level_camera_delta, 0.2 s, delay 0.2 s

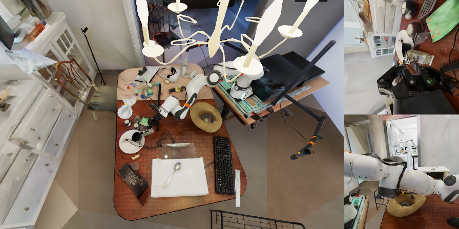R -201 1086 576, -67 49 -56, 41 87 28, 32. Camera 1195, 0 84 55, 100 0 0

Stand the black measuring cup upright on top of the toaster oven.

R488510492502500499499
